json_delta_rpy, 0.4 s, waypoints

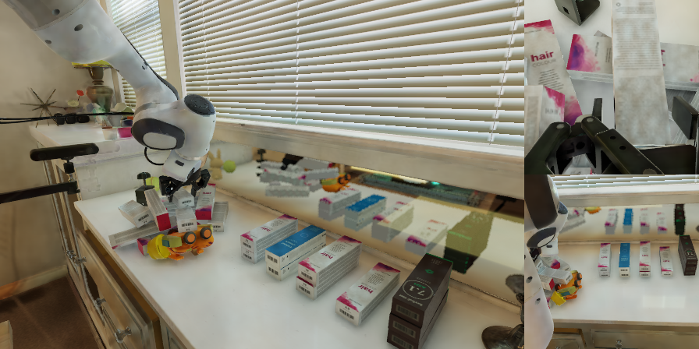R 574 315 82, 8 58 -81, 99 -15 -2, 67. Camera 215 -469 388, 63 72 -28, 75 -66 -2

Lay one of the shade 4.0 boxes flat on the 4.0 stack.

{"arm": {"position": {"x": 1.3, "y": 3.1, "z": -0.2}, "rotation": {"roll": -0.3, "pitch": -0.7, "yaw": -0.4}}}
